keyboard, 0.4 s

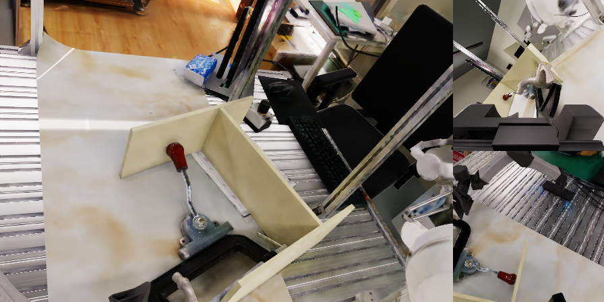R 98 692 283, 67 5 74, 46 76 -47, 44. Camera 765, 25 68 69, 94 -34 0

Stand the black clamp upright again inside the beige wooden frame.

> d1 f1 w1 x1
